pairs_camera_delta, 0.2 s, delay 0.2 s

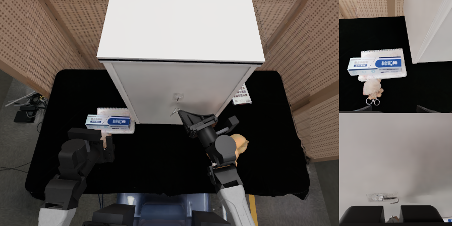R 39 1 603, -42 -82 39, 1 42 91, 0. L -256 132 680, 6 -44 90, 100 8 -3, 73. Camera 920, 1 -36 -93

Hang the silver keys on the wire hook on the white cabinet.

R: position x=+0 y=-8 z=-9 rotation rx=+2.1 ry=-0.1 rz=+1.1 grip=-1 | L: position x=+0 y=+0 z=+0 rotation rx=-0.1 ry=+0.0 rz=+0.0
